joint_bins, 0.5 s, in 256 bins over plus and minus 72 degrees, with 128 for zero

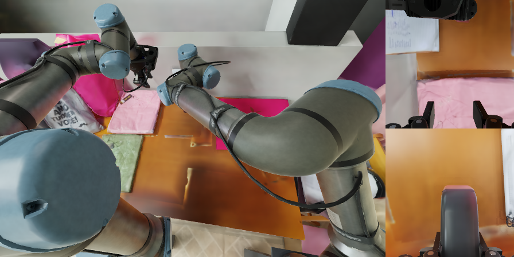R joints -45 -133 -65 -74 90 -39, 631 134 99, 0 0 -100, 99 -11 0, 37. L joints -74 -97 -96 -62 87 105, 616 329 272, 25 -1 -97, -97 0 -25, 47. Camera 74 0 760, 53 15 -83, 16 -98 -8

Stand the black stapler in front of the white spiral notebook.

129 113 152 119 128 123 1 144 132 135 97 134 145 138
